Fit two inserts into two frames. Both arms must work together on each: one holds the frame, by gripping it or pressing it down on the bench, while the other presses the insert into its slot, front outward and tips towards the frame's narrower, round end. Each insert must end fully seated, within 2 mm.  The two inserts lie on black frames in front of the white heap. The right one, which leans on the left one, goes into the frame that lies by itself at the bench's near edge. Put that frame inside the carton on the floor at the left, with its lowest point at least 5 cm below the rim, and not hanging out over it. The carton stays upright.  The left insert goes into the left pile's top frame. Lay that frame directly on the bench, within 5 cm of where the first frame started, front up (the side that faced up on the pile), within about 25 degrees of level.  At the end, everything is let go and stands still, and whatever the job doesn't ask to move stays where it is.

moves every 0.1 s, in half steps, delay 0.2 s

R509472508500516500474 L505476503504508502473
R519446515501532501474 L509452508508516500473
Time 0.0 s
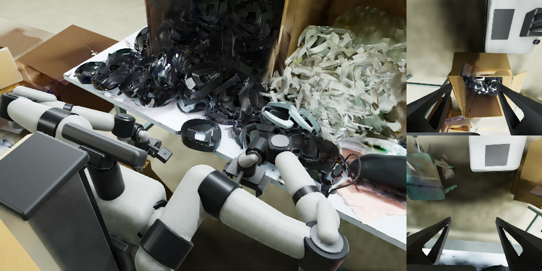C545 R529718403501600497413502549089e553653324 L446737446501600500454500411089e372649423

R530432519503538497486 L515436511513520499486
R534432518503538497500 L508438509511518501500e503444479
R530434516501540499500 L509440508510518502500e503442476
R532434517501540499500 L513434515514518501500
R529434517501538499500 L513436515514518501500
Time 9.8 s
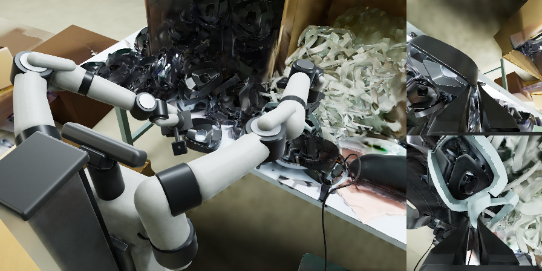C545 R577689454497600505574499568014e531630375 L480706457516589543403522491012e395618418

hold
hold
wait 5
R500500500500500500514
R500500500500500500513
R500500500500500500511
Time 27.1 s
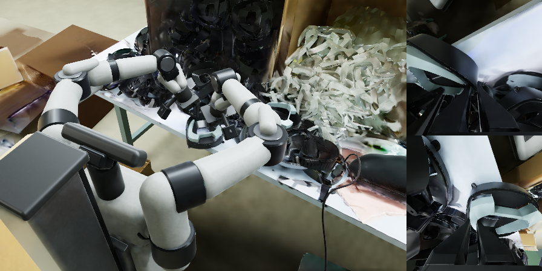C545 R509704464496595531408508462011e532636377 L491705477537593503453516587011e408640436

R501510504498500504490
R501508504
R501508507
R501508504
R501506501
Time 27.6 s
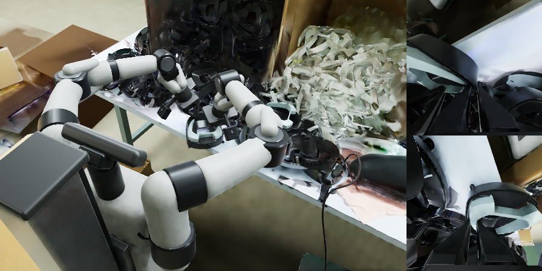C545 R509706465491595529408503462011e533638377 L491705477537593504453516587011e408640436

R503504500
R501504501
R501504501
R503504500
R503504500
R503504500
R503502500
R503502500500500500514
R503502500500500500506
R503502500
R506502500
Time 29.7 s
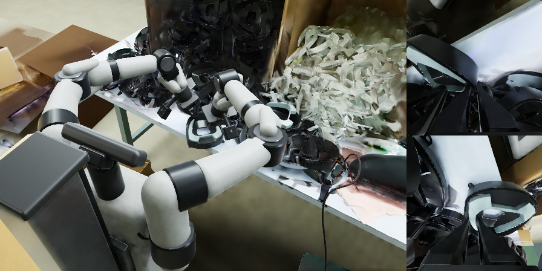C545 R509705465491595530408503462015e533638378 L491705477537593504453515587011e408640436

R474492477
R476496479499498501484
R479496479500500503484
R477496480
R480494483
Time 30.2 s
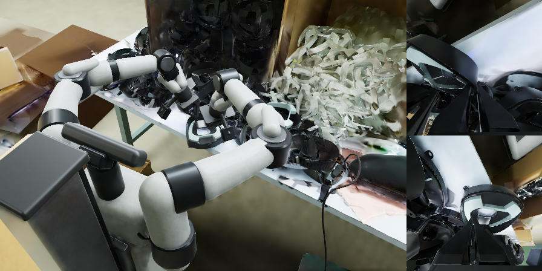C545 R507703461492595530407504463001e534635374 L491705477537593504453516587011e408640437

R480494483
R480494486
R482496489
R484498488
R482498486
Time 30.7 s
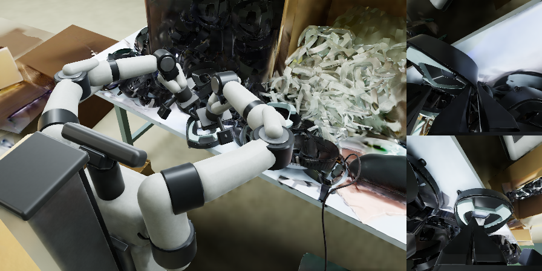C545 R504702457492595530407504463000e535634372 L491705477537593504453516587011e408640437

R481496488
R482494489
R481496488
R484496488
R484496488
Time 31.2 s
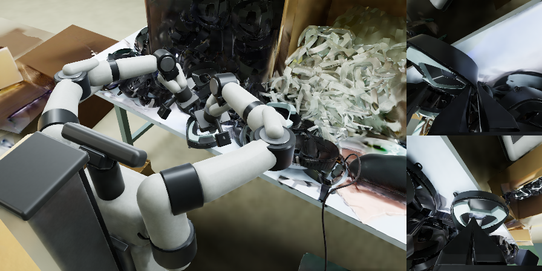C545 R503703455492595530407504463000e535633371 L491705477537593504453516587011e408640437

R484496488
R482498489
R484500491
R486502494
R488506492
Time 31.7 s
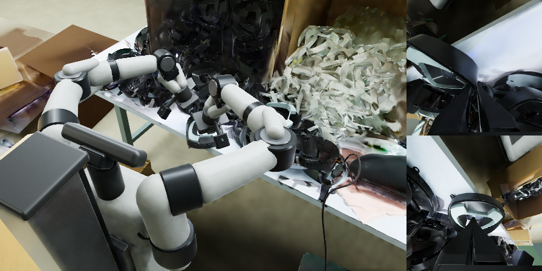C545 R502703454492595530407504463000e535632370 L491705477537593504453516587011e408640437

R488504495
R489502494
R488500495
R490500495
R488500495
R488500495
R490500495
R495498497
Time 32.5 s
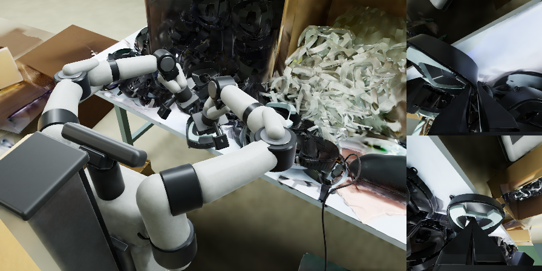C545 R501704453492595531407504463000e535632369 L491705477537593504453516587011e408640437

R494498500
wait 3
R499502499
R497506497
R497510497
R499508499
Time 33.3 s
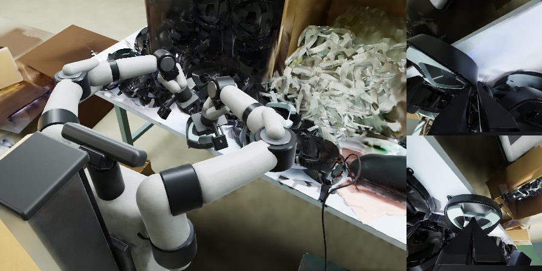C545 R500704453491595530407503463000e535632369 L491705477537593504453516587011e408640437

R500508500
R501510501
R500512500
R503510500
R503512500
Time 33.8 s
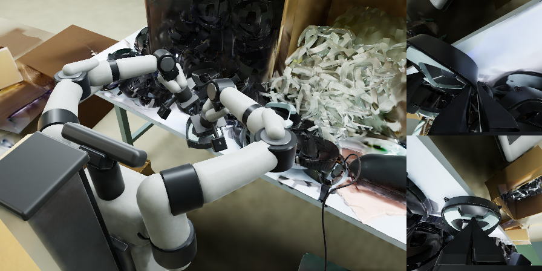C545 R499706453490595530407502463000e535633370 L491705477537593504453516587011e408640437

R503514500
R503516500
R503516500
R504516502
R503518500
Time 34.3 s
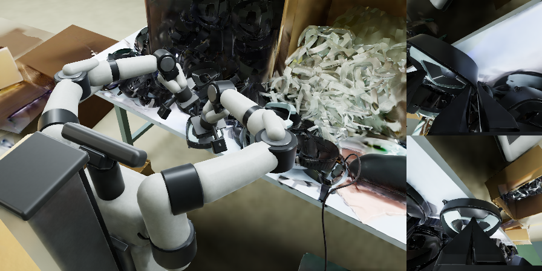C545 R499707453490595530407502463000e536633370 L491705477537593504453516587011e408640437

R500500500500500500500
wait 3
R509470495499504501500
R518438490497508503500
R529440487494518505530
R536454492494528511530
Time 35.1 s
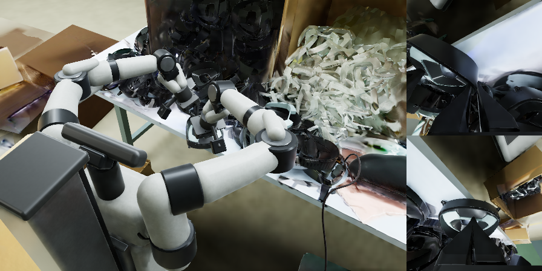C545 R499705451489595528407500464000e536633369 L491705477537593504453516587011e408640437

R539474487491532511522
R542480481488532511500
R539476484488532511500
R539472487490532509500
R538474482490530509500
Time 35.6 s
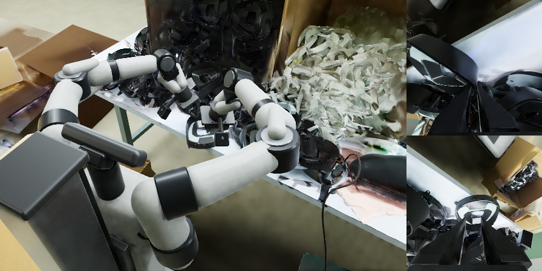C545 R505696448483596524402486488029e535626363 L491705477537593504453516587011e408640437

R538476482491530511500e500488479
R538474482489532512500e500488479
R538476482489532512500
R538476482490530509500
R535472485491530511500
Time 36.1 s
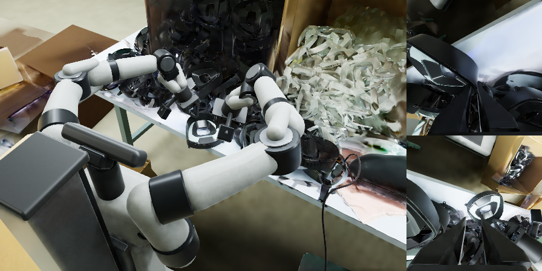C545 R513690444478595520405474518029e533622359 L491705477537593504453516587011e408640437

R535472485489530512500
R535474482489530512500
R535474482489530512500
R534472483491530511500
R535472485491530511500
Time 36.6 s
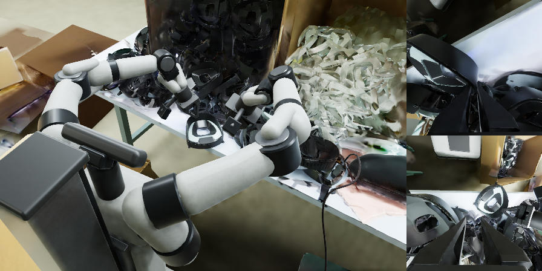C545 R521684440471594518418466547029e531618355 L491705477537593504453516587011e408640437

R535474485489530512500
R525484491494518505500
R513494496499506499500
R504498499
hold
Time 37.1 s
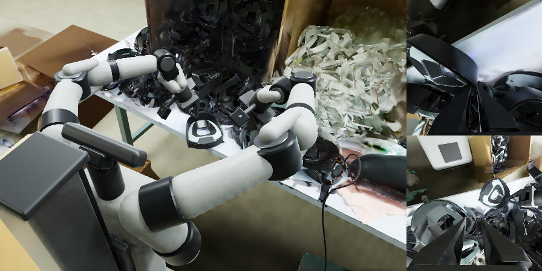C545 R527679437466592518434463565029e531617352 L491705477537593504453516587011e408640436

hold
hold
L478470487
L459438475
L437442481503492500490
L428464489506486500490
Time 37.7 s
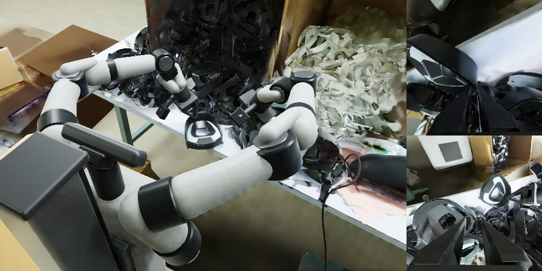C545 R528679437466592518434463566029e530616351 L489703474537593502454517587011e406638435

L437488489504486502490
L438492491504484502490
L437490489504482499490
L438494491504484499490
L435498494504484499490
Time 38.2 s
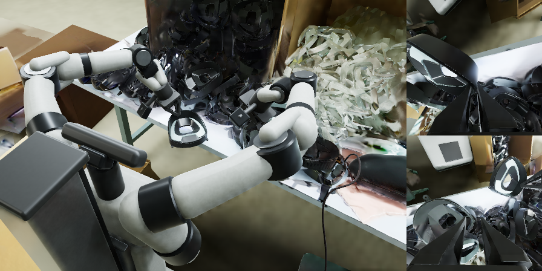C545 R528679437467593518434463566029e530616351 L474696469536593508445514582011e391629427

L434496489504482499490
L438496491503482500490
L438494491504482499490
L434496486504482499490
L437498489503484500490
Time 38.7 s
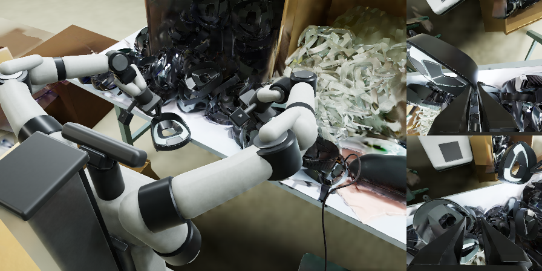C545 R528679437467593518434463566029e530616351 L458697466534593515434512574011e378625416

L438500494504482499490
L434504489504482499490
L437506489503484500490
L439508495506482500490
L435512494507480502490
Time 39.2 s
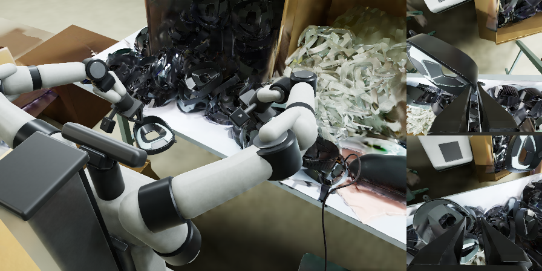C545 R528679437467593518434463566029e530616351 L442698461531593520425511565011e368624403

L437514492504482502490
L439516498506480500490
L438522496504476502490
L439524495503478503490
L444524497504478502490
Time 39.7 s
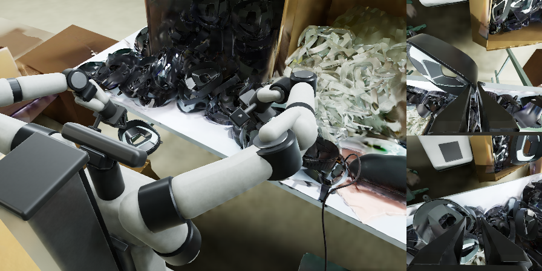C545 R528679437467593518434463566029e530616351 L428702459527592528415509552011e362624391

L441530497505476503490
L442530495503478503490
L445534498503478503490
L442540498503476503490
L447540494501478504490
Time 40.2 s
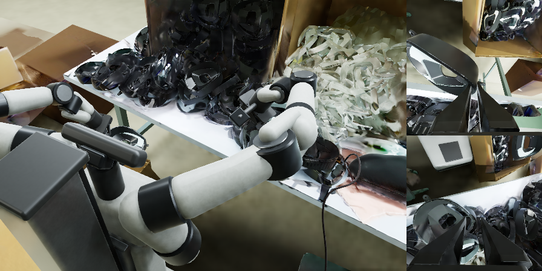C545 R528679437467593518434463566029e530616351 L414710458519592534407507535011e358626382

L446538497501478504490
L445542498503476503490
L447540494501480504490
L442540498501478504490
L439542501503476503490
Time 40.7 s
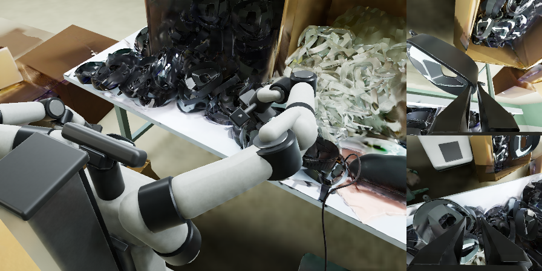C545 R528679437467593518434463566029e530616351 L402720456511592537402505517011e357627378

L442540495501478504490
L442540495501478504490
L439542498503476506490
L442540492501478504490
L448542493500478503490
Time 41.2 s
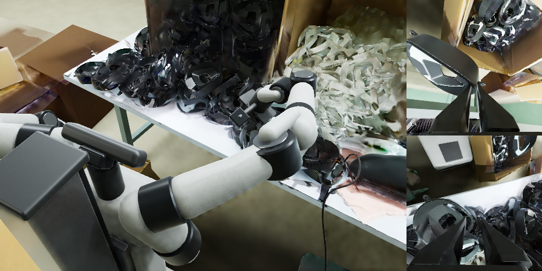C545 R528679437467593518434463566029e530616351 L389730456502592540400503499011e357628377

L446548497500476503490
L452546494500478503490
L462550494500480503490
L458556498500476503490
L462552494500480503490
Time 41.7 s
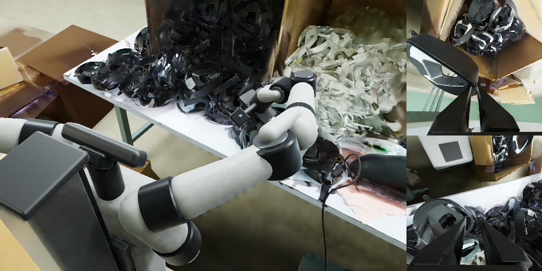C545 R528679437467593518434463566029e530616351 L376741454491591540402500479011e358629382

L471554494499486501490
L470562497497488500490
L472558498497490503490
L476560494497490503490
L479566497499490501490
